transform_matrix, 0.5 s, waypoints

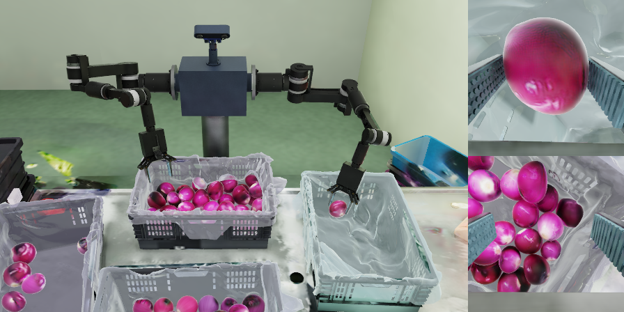R 506 -210 290, 31 13 -94, 53 -85 6, 84. L 501 545 126, 19 -24 -95, 57 82 -10, 72. Base. Camera 1846 88 1321, -83 0 -56, 0 100 0
right matrix: 0.789 0.529 0.312 0.506 0.518 -0.846 0.127 -0.210 0.331 0.061 -0.941 0.290; gripper: 0.084
left matrix: -0.801 0.568 0.190 0.501 0.522 0.818 -0.243 0.545 -0.293 -0.096 -0.951 0.126; gripper: 0.072
base: 0.000 0.000 0.000

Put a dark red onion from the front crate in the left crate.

right matrix: 0.795 0.518 0.315 0.544 0.500 -0.854 0.143 -0.161 0.344 0.044 -0.938 0.221
left matrix: -0.799 0.569 0.193 0.508 0.523 0.817 -0.244 0.538 -0.296 -0.094 -0.950 0.071; gripper: 0.061
base: 0.000 0.000 0.001
